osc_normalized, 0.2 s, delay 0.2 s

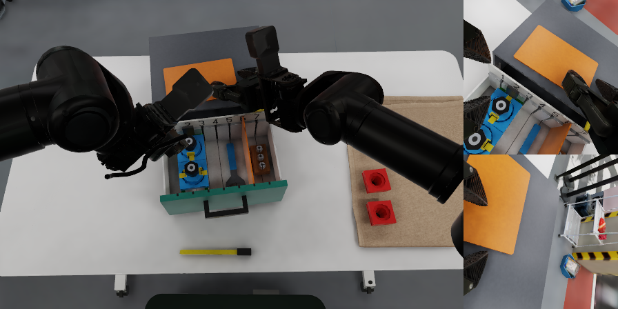R 663 13 143, 64 47 -61, 50 -85 -14, 61. L 515 129 187, 50 -3 -86, -66 -66 -36, 45. Camera 174 -3 850, 39 1 -92, 0 -100 -1

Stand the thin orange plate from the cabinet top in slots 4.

[0.000, 0.000, 0.000, 0.000, 0.000, 0.000, -0.26, -0.001, 0.072, 0.018, 0.055, -0.164, -0.143, 0.36]
